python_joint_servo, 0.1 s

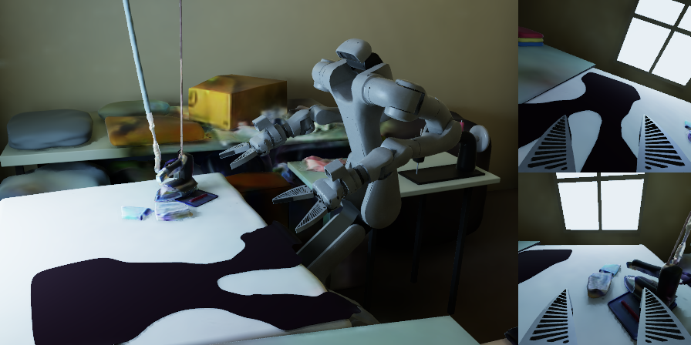R joints -143 5 9 -167 5 -25 6, 218 -265 175, 93 -1 -36, -2 -100 -1, 119. L joints 141 -18 -9 -168 -16 31 -12, 221 258 175, 94 0 -35, 11 -94 31, 119. Base. Camera 839 1534 820, -36 -87 -34, -92 38 0
right.servo_j([-2.500, 0.087, 0.156, -2.922, 0.094, -0.437, 0.110])
right.gripper.move(0.119)
left.servo_j([2.456, -0.310, -0.156, -2.925, -0.286, 0.533, -0.201])
left.gripper.move(0.119)
base.move(0.000, 0.000, 0.000)

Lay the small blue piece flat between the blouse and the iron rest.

base.move(0.008, 0.006, 0.000)
